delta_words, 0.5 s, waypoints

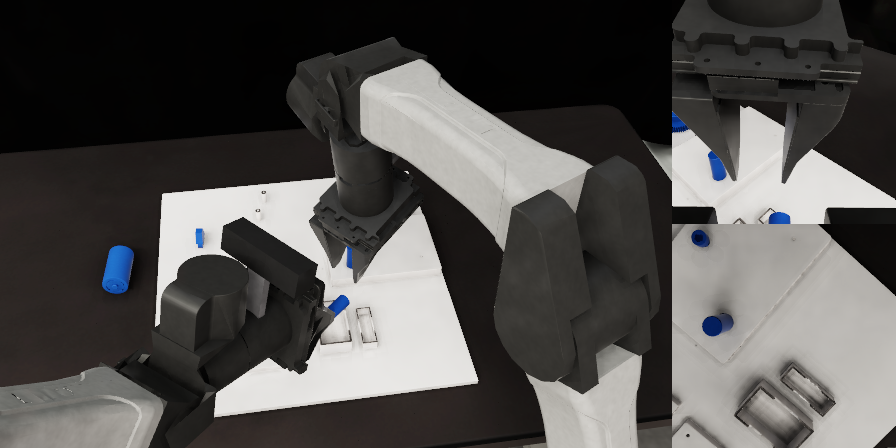R 14 570 494, 10 98 19, 76 5 -64, 29. L -13 592 441, 62 29 73, 77 -1 -64, 11. Camera 706, 0 71 70, 100 0 0

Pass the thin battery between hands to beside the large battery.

R right 39 away 37 tipaway 7 ccw 6 tipright 4 L left 79 down 1 tipaway 1 ccw 9 close 11
